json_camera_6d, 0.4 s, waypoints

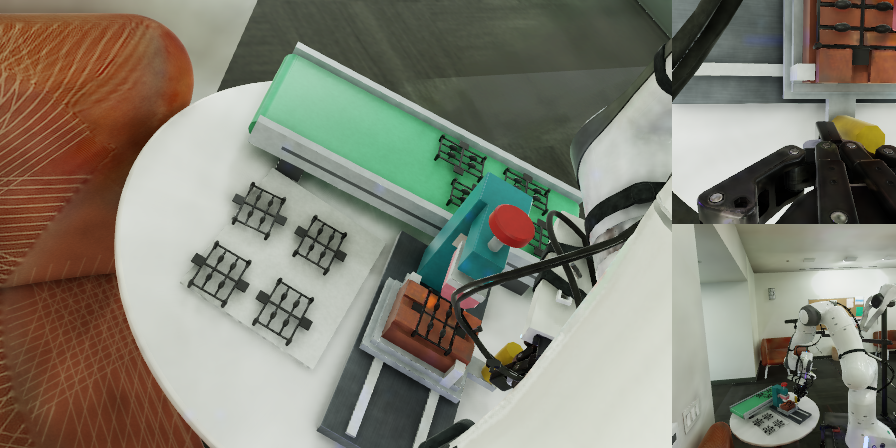R 169 153 894, -54 40 74, 35 -70 63, 1. Camera 702, 40 -60 -69
{"arm": {"position": [0.169, 0.153, 0.894], "rotation": [-0.768, -0.595, -0.237, 0.347, -0.697, 0.627], "gripper": 0.001}}

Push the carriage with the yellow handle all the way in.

{"arm": {"position": [0.172, 0.139, 0.909], "rotation": [-0.759, -0.608, -0.233, 0.347, -0.681, 0.644], "gripper": 0.000}}
